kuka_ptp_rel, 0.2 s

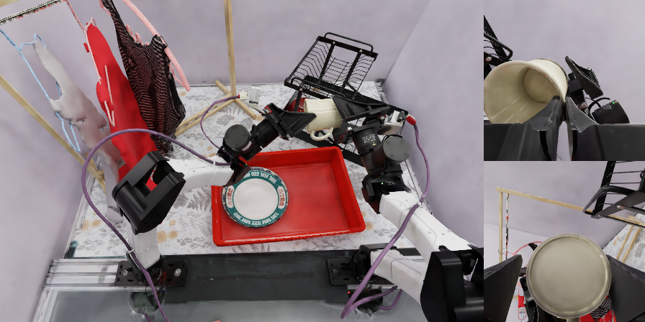R joints 4 62 27 45 -10 83, 357 -213 303, 95 25 17, 20 -12 -97, 91. L joints -47 109 63 69 9 -62, 327 -135 319, 50 -77 39, -63 -2 78, 6. Camera -128 22 850, 52 2 -86, 0 -100 -3

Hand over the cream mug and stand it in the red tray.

R: PTP_REL {A1 -7.59, A2 -0.24, A3 -1.23, A4 0.89, A5 -10.54, A6 -2.04}
R: GRIP(91.3)
L: PTP_REL {A1 0.41, A2 -2.11, A3 -1.02, A4 -2.54, A5 6.43, A6 4.65}
L: GRIP(0.0)
